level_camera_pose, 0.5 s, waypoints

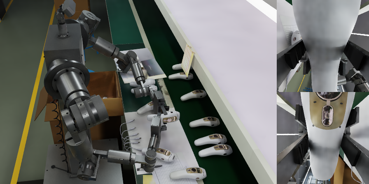R 122 1170 1438, 20 -1 98, 3 100 0, 51. L 157 1170 1441, 25 1 -97, -1 -100 -1, 64. Camera 1337, 0 56 83, 100 0 0
R531793609520499598503600500051 L539792610525501403499400499064

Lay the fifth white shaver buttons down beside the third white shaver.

R531793609520499598504600500066 L539792610525501403499400499023
